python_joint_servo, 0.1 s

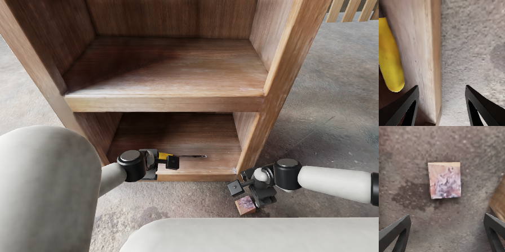R joints -25 55 -68 -111 -35 35 -54, 366 -176 112, 1 -1 -100, 96 26 1, 83. L joints -6 56 -42 -122 -43 43 -57, 436 200 149, 23 0 -97, -97 0 -23, 52. Torso joints 54. Base. Camera 64 58 770, 70 0 -71, 0 -100 0
right.servo_j([-0.438, 0.953, -1.187, -1.932, -0.606, 0.613, -0.947])
right.gripper.move(0.083)
left.servo_j([-0.105, 0.973, -0.725, -2.137, -0.759, 0.754, -0.988])
left.gripper.move(0.052)
torso.move(0.054)
base.move(0.000, 0.000, 0.000)

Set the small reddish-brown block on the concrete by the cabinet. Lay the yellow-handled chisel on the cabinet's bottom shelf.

right.servo_j([-0.444, 0.957, -1.189, -1.942, -0.604, 0.618, -0.950])
right.gripper.move(0.084)
left.servo_j([-0.095, 0.990, -0.729, -2.157, -0.755, 0.763, -0.981])
left.gripper.move(0.053)
